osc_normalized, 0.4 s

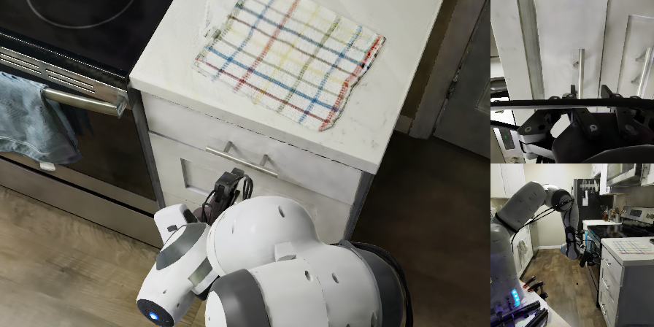R 676 -131 -124, 66 -64 -38, -27 27 -92, 47. Camera 66 79 1190, 43 -16 -89, -35 -94 0

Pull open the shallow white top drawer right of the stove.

[0.002, 0.002, 0.002, 0.000, -0.001, -0.011, -0.07]
